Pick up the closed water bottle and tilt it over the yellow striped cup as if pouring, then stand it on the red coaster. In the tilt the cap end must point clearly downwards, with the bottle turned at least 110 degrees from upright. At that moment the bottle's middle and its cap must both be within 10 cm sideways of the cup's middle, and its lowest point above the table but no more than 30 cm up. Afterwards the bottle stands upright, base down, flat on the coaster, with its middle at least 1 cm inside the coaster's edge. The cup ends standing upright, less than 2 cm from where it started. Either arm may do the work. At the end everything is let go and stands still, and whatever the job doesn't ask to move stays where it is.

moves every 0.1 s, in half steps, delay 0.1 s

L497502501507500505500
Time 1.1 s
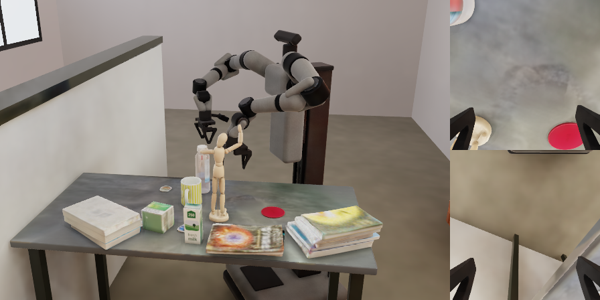C521 R473684754501600497537497407089e503608831 L503686671500600499594501535089e572599638

L496504500514498507500
L495508502523494513500
L494512504530492517500
L491510507537486522500e537474505
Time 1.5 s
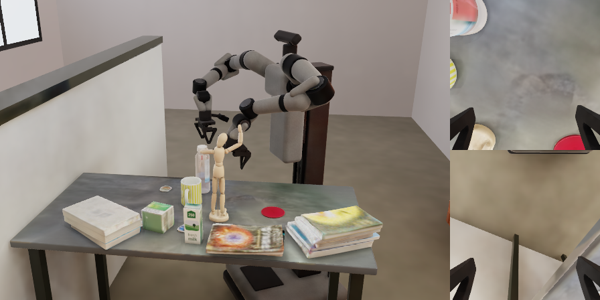C521 R473684754501600497537497407089e503608831 L500686672491599511593504537089e577598638

L488510508540480525500e531474507
L482500504536476528500
L475494505536476530500
L480498508536474528500
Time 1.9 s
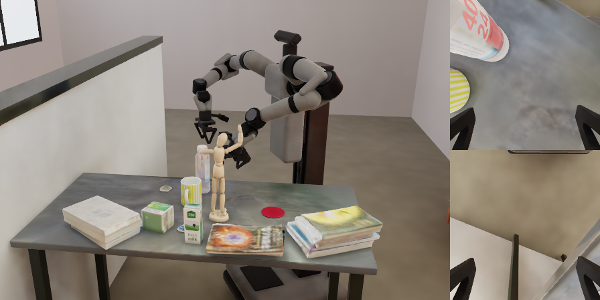C521 R473684754501600497537497407089e503608831 L497686674472590532587510547089e583594639

L481496506536472528500
L480492508537472527500
L481492506535472526500
L483492506535470526500
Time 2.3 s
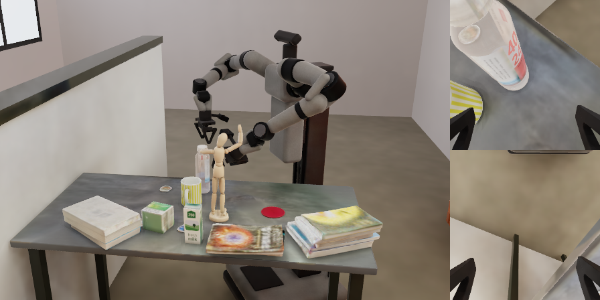C521 R473684754501600497537497407089e503608831 L491683677444568548573513567089e585595639

L483490506538470525500
L485492505535474521500
L488492504531476520500
L491494507524482515500
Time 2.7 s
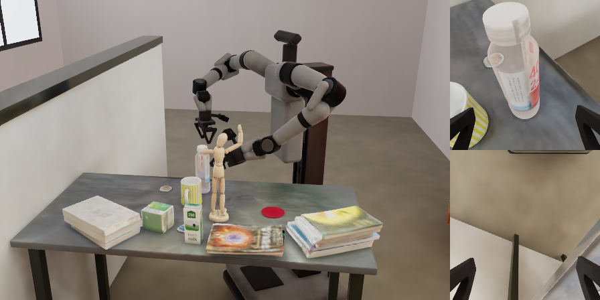C521 R473684754501600497537497407089e503608831 L487679677424543549557508582089e585600638

L492498504519484511500
L493498502514488507500
L497500503511492504500
L498502499506494502500
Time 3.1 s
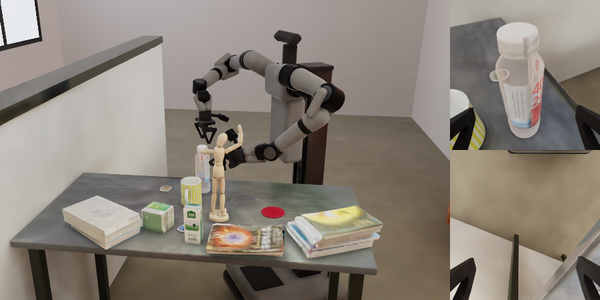C521 R473684754501600497537497407089e503608831 L486678678417531547550502587089e585605637

L499504497
L501504498
L501504498
L501504498
hold
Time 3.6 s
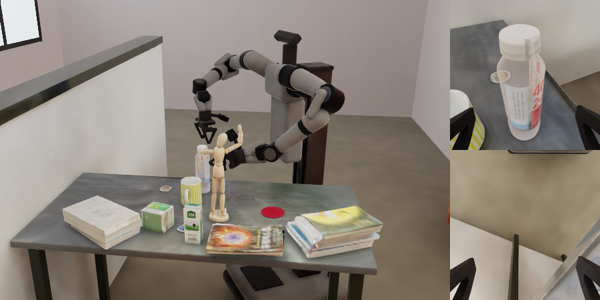C521 R473684754501600497537497407089e503608831 L486678678417530546549501587089e585605637

hold
hold
L485508505
L470516512
L450522524503500499500
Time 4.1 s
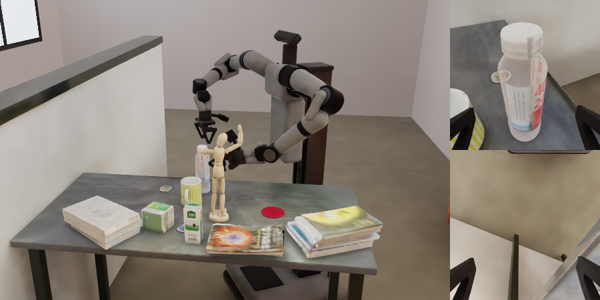C521 R473684754501600497537497407089e503608831 L485678678416530546548501588089e584606637

L438524528
L450516526
L461512524
L461514520
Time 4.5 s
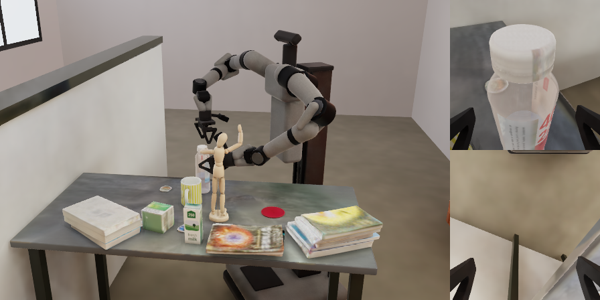C521 R473684754501600497537497407089e503608831 L475683684416529546548499588089e578617637

L467512513
L481504512
L493502502498502499460
L496502494496500500460
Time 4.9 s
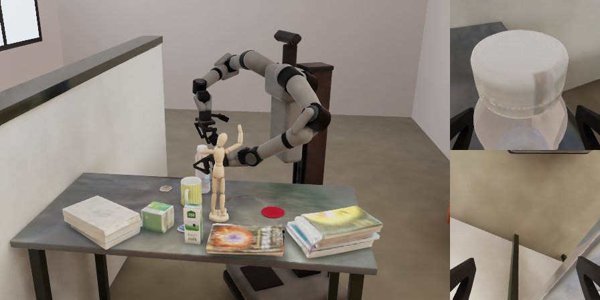C521 R473684754501600497537497407089e503608831 L469684687416528547548498588089e574622638

L497502497497500501460
L499502497498500499460
L499502497498500499460
L499502497498500499460
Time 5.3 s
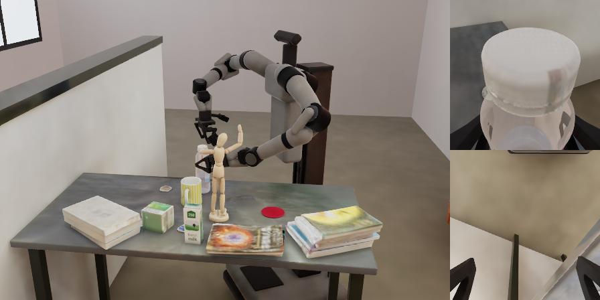C521 R473684754501600497537497407089e503608831 L469685687416529546548499588057e574622638

L499488497
L499476497
L501456498
L496436499
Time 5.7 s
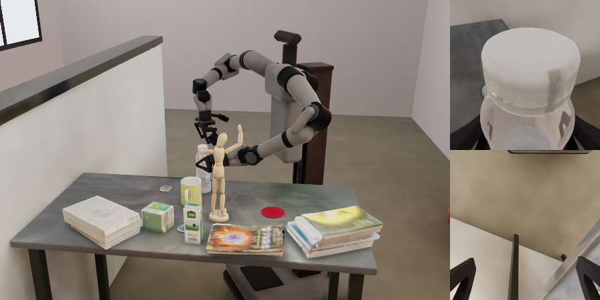C521 R473684754501600497537497407089e503608831 L470683687416530546548499588057e575620637

L495442502
L497460501
L499478502
L499486502
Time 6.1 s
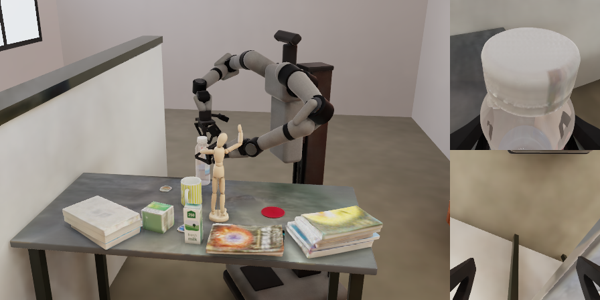C521 R473684754501600497537497407089e503608831 L469675686416530546548499588057e576615637

L499490504
L499490504
L497490503
L498490506
L499492504
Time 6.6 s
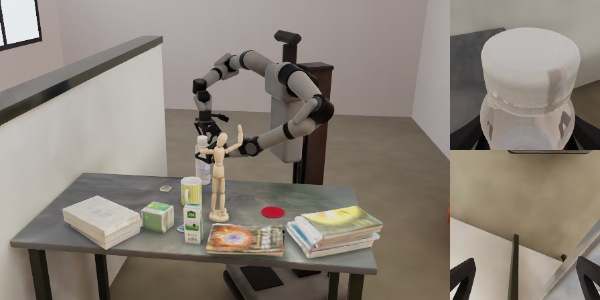C521 R473684754501600497537497407089e503608831 L469675686416530546548499588057e576614637

L499496502
hold
hold
L497492497503494503490
L494484493507488505490
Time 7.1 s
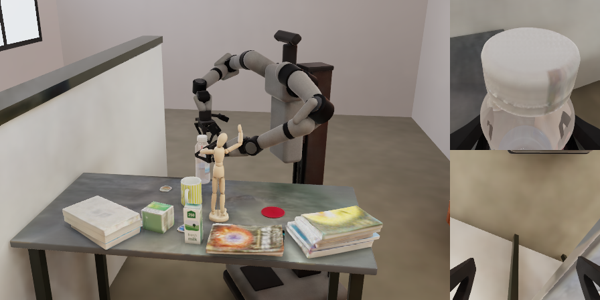C521 R473684754501600497537497407089e503608831 L469674686416529545547499588057e576614637

L491480495520482510490
L491484497532480512490
L491492495542478513490
L488488491547476517490
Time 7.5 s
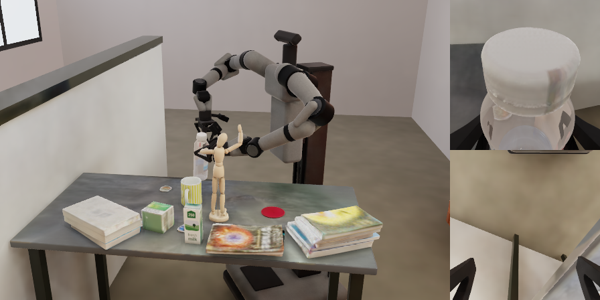C521 R473684754501600497537497407089e503608831 L467670685409517538536487592057e577618637

L487490489548474520490
L488494491549474518490
L489492490549474518490
L488490487547474517490
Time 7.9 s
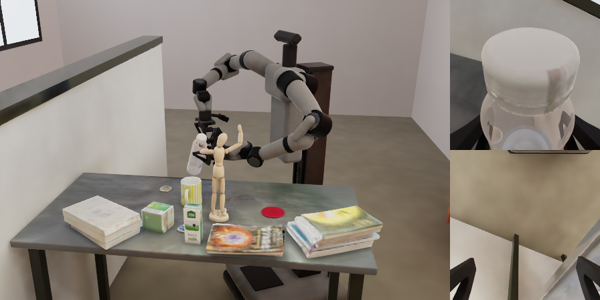C521 R473684754501600497537497407089e503608831 L465668682403495523523460589057e576630640

L485492484547472517490
L485492482547472517490
L484494481549472516490
L482494480548472516490
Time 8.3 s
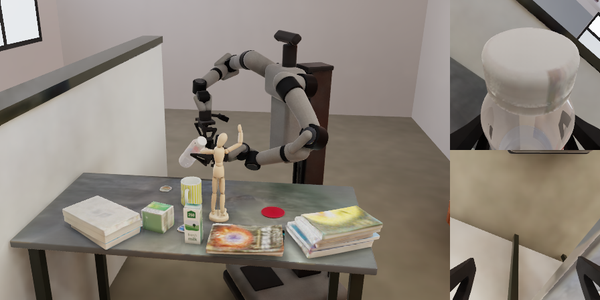C521 R473684754501600497537497407089e503608831 L462666678402480499513434574057e575644645

L479494482548472516490
L479494482549474516490
L475496480551476519490
L475496480549476518490
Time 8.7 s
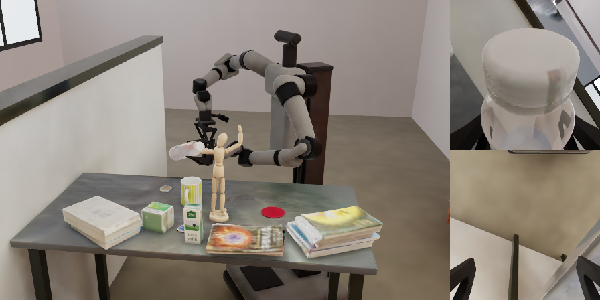C521 R473684754501600497537497407089e503608831 L457665674407476473508413549057e572657654

L477498475551478519490
L477494470551480519490
L483492466550482521490
L485492467551484523490
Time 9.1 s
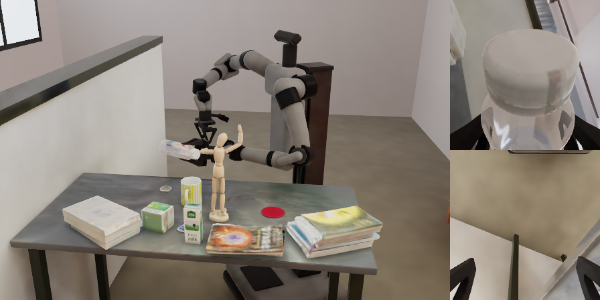C521 R473684754501600497537497407089e503608831 L452666668415480451513402517057e569668667

L492492465550486527490
L496496471550488527490
L505498474542488524490
L509496476536490524490
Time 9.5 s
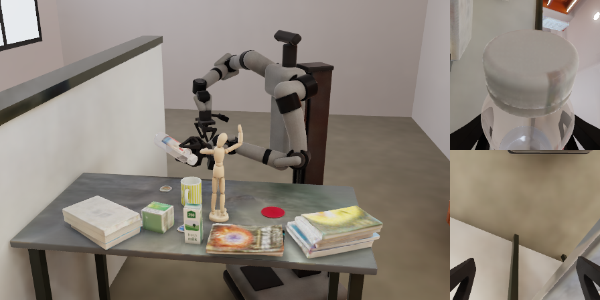C521 R473684754501600497537497407089e503608831 L451665661423486437529406485057e568676679

L510494480528492521490
L511496483523494519490
L508498490514496514490
L508496490509496510490
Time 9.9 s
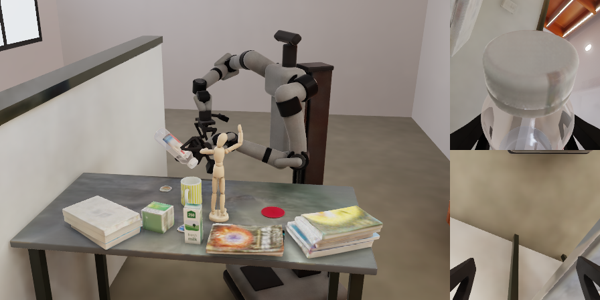C521 R473684754501600497537497407089e503608831 L452664657428490432542415468057e569679688

L504498495504498506490e503508527
L504494495e501506522
L503496497
hold
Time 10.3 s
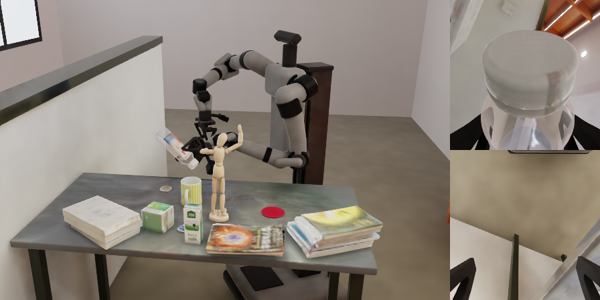C521 R473684754501600497537497407089e503608831 L452664656429490431545418466057e570680691

L503496499
L503496499
hold
hold
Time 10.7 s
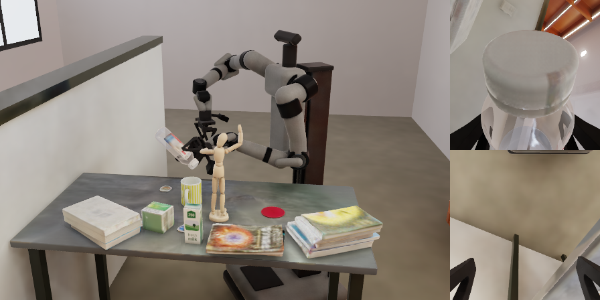C521 R473684754501600497537497407089e503608831 L453664656429489431545417466057e570680692

hold
L499498504493500495490
L495500507489502490490
L492506516479506482490
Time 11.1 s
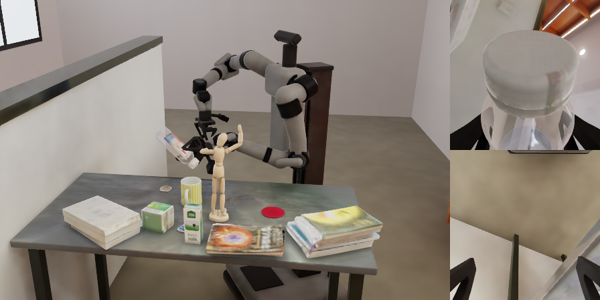C521 R473684754501600497537497407089e503608831 L453664656429488431544416469057e570680691

L489504524470508476490
L494504528461508473490
L498504529455510471490
L504506529453512472490
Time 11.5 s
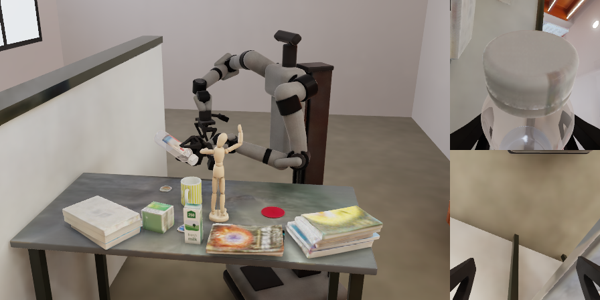C521 R473684754501600497537497407089e503608831 L451664662423486438528405486057e569677681

L510506529451514476490
L519504528451514477490
L524508526452516480490
L527506520451518482490
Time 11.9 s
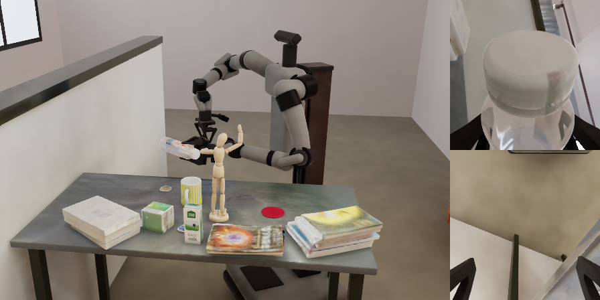C521 R473684754501600497537497407089e503608831 L453665670414482453511402517057e571669668

L529508519452520480490
L534510517454524481490
L540508513453524483490
L554512505451524482490
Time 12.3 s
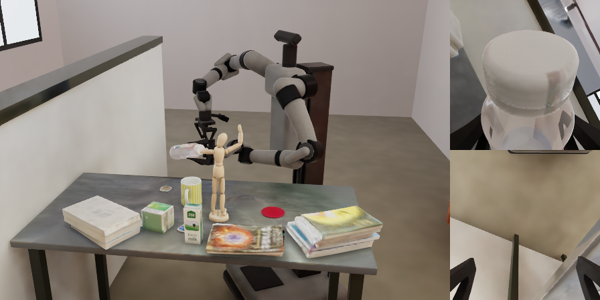C521 R473684754501600497537497407089e503608831 L460667675405482473504412547057e576658655

L565516503454524481490
L580516487452522480490
L589518480452522480490
L597514463450518479490
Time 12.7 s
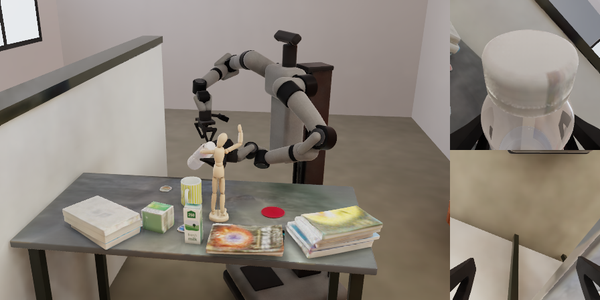C521 R473684754501600497537497407089e503608831 L473670676401490495504431572057e584639643

L602508455450518479490
L605502441450514479490e519346484
L608496433449512481490
L605488424449510483490
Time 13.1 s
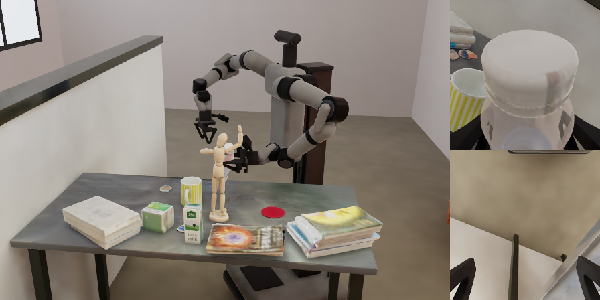C521 R473684754501600497537497407089e503608831 L495673669401507509505458590057e589612638

L607486418449508481490
L611494413453504478490
L609492408456500481490
L597492412470494489490e514446526
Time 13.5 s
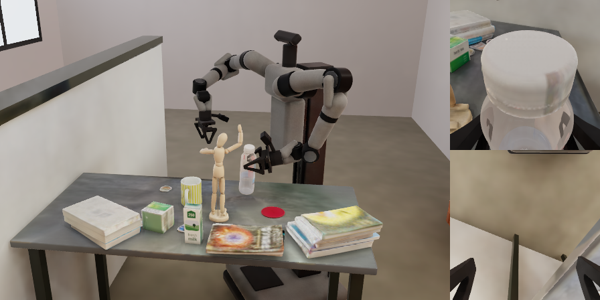C521 R473684754501600497537497407089e503608831 L516673654404525510507489599057e591589642

L589494420482490496490e515474518
L566496437491490501490
L551500444497488503490
L538520465501492503490
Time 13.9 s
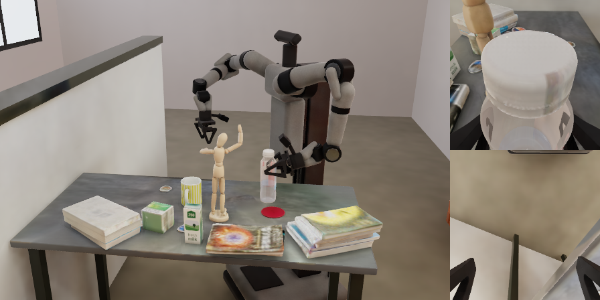C521 R473684754501600497537497407089e503608831 L532673640404530501502501600057e593584645

L526536482502494501490
L507530494
L500520496
L500510496
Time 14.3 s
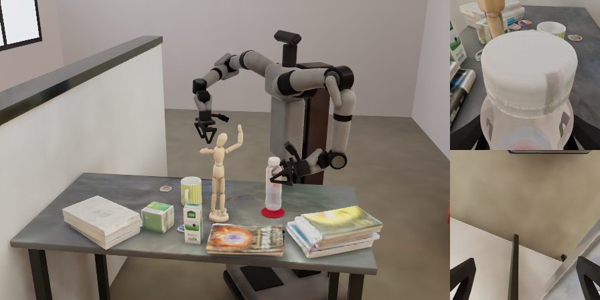C521 R473684754501600497537497407089e503608831 L536679638405530499499499600057e592590642

L502506494
L502502494
L501498492
L503496492
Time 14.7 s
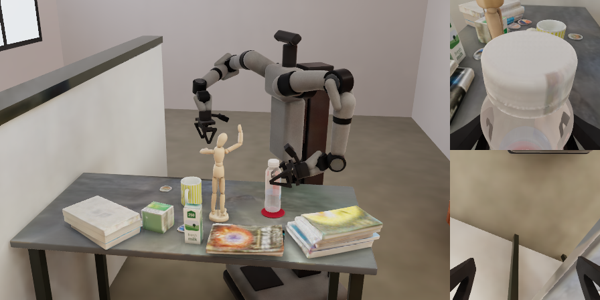C521 R473684754501600497537497407089e503608831 L536681638404529499499499600057e592592642

L503496492
L503496492
L503498492
L503498492
L501496496
hold
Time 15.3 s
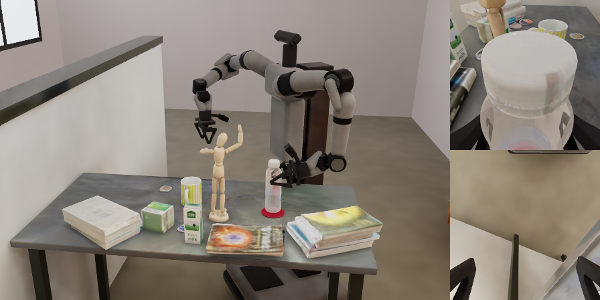C521 R473684754501600497537497407089e503608831 L536681638404529499499500600057e592592642

hold
hold
L501506498
L501514498498500499490
L500516500
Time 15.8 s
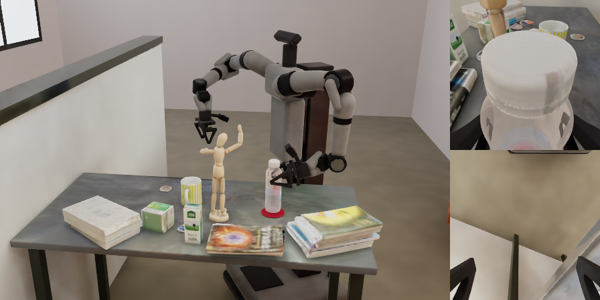C521 R473684754501600497537497407089e503608831 L536681637404529499498500600057e592592642

L499514504
L501510503501502498534
L501506503499502497534
L501504503499500497530
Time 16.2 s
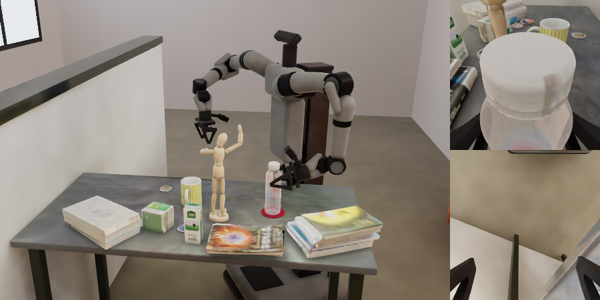C521 R473684754501600497537497407089e503608831 L536683637404529498498500600060e592594641

L501504503501500498509
L501506503
L501506503
L502504501
L517494500
L530480500
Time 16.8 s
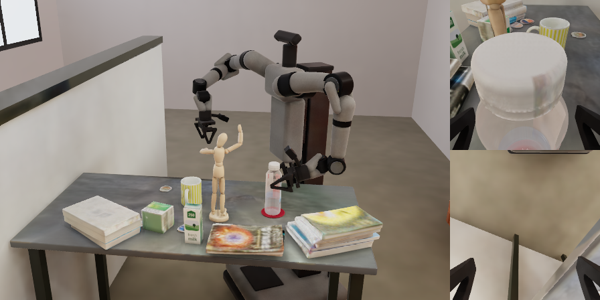C521 R473684754501600497537497407089e503608831 L536683637404529498498500600089e592594641

L551462500
L563452502
L561456501
L552462504e516468521
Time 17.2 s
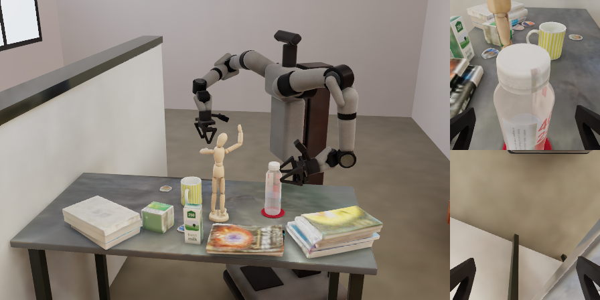C521 R473684754501600497537497407089e503608831 L546676637404529498498500600089e593588643

L537474503e519476518
L515476495
L496482494498502506500
L503494499
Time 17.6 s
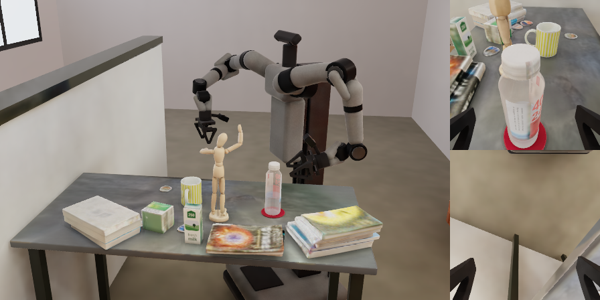C521 R473684754501600497537497407089e503608831 L553672638405530498498500600089e595584646

L501496498
L501494498
L501496498
L501496498
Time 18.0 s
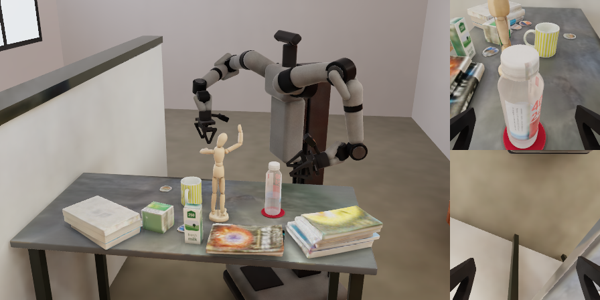C521 R473684754501600497537497407089e503608831 L553671638405530499499500600089e595584646

hold
hold
hold
hold
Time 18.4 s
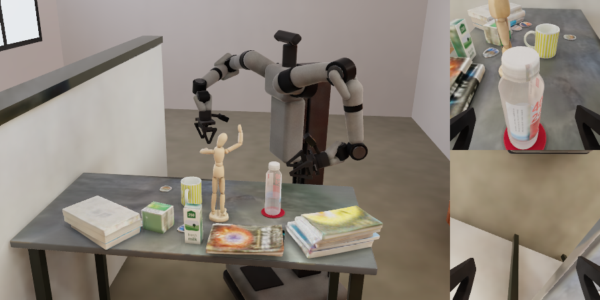C521 R473684754501600497537497407089e503608831 L553671638405530499499500600089e595584646

hold
hold
hold
hold
